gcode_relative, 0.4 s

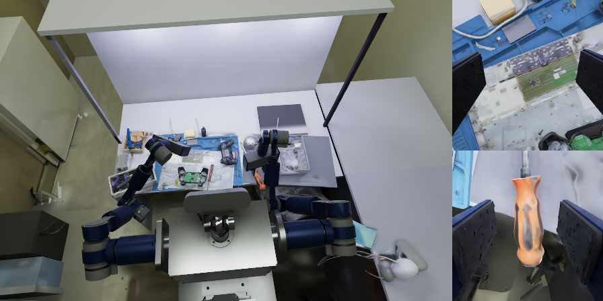R 383 -199 80, 0 0 -100, 24 -97 0, 47. L 529 159 129, 46 -26 -85, -50 -87 -1, 70. Camera -172 -12 1258, 50 -3 -86, -9 -100 -1

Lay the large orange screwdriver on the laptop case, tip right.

T1 G91 G1 X-2.8 Y1.1 Z-1.0 A0.0 B0.0 C2.1 S47.0
T2 G91 G1 X0.0 Y0.0 Z0.0 A0.0 B0.0 C0.0 S69.8
